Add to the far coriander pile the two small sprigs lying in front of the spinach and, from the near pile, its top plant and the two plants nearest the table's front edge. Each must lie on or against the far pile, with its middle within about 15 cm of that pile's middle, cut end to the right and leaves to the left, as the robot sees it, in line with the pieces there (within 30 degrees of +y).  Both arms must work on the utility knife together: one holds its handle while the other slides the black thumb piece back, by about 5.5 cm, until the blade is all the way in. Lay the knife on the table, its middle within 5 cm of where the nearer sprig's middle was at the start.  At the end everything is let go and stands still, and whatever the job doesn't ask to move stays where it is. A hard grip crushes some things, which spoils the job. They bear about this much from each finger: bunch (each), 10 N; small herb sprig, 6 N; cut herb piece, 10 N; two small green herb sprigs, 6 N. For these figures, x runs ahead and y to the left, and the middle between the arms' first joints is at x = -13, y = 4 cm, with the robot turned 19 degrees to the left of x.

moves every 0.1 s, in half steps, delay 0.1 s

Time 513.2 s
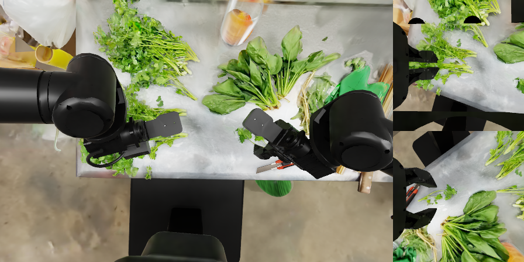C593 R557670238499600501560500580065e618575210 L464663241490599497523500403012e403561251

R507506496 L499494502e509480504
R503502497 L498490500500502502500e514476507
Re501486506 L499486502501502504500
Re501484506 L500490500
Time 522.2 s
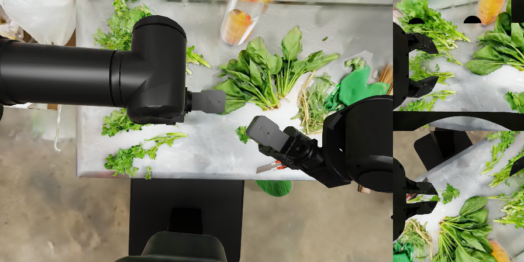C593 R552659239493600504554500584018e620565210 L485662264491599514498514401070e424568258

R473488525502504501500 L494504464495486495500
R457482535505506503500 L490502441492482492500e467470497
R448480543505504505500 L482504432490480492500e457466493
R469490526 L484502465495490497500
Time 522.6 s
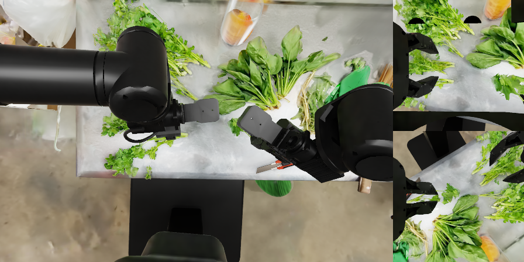C593 R545656245491599507557500582018e617565216 L484663253495600507511508401070e419567257

R468494532503502503500 L486512464495492497500
R457496543503504503500 L490518449495486495500
R447496553505506505500 L484524432490484494500e464514488
R465498535 L489516453493492496500e475508491
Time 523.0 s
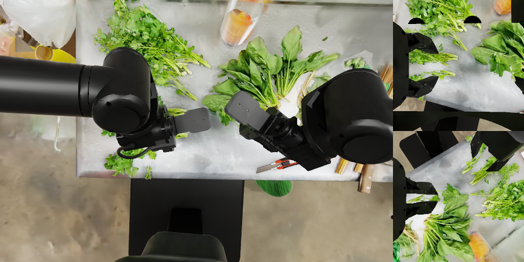C593 R537655251488599509558500581018e613565222 L482665246498600504519504402070e413567255

R466498532502504501500 L491516469496496499500
R455498543503504503500 L496522474498496499500
R448498551505504505500 L492528467496494499500
R467500534 L495520479
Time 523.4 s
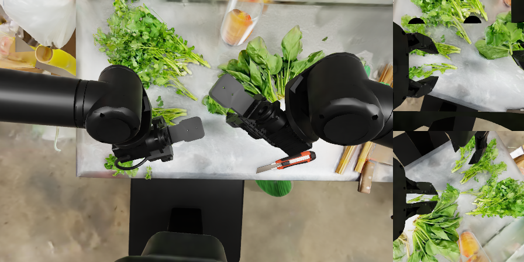C593 R528655259485598511561500580018e607566229 L480669239500600501523501403070e410570254

R467500534502504501500 L498508490
R457500543502504501500
R448500551505504503500
R467500536
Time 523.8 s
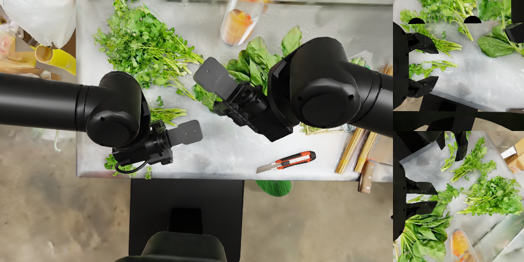C593 R518655268483597514563500578018e599567235 L480671237500600500525500403070e409571253

R467500534502502501500
R457502543502504501500
R446500551505504503500e451512528
R467500534e469510517
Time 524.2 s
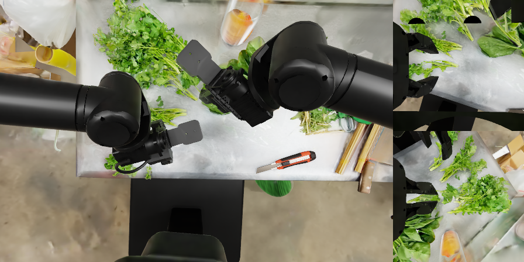C593 R509654276481597516565500576018e592568240 L480671237500600500525500403070e409571253

R466504530502502501500
R456504541502504501500
R445502548
R466502532504502499500
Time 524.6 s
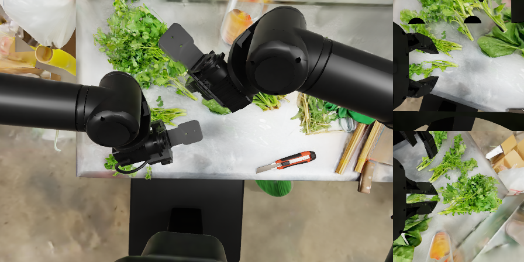C593 R501655282479596517566501575018e584570244 L480671237500600500525500403070e409571253

R467502534504502499500
R457506543504502501500
R449506547504502501500e444508517
R457520543504502501500
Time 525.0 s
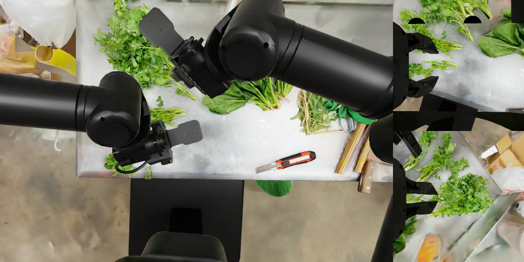C593 R490655291478595520567501574018e574572247 L480671237500600500525500403070e409571253

R459536536
R475552524501502498500
R490556517
R502540508
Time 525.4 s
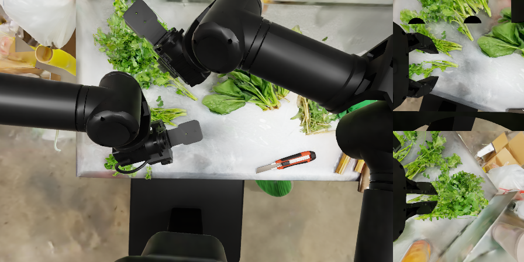C593 R483663295476595521568501573018e566575249 L480671237500600500525500403070e409571253

R505532505
R506532507
R507536503
R507528504
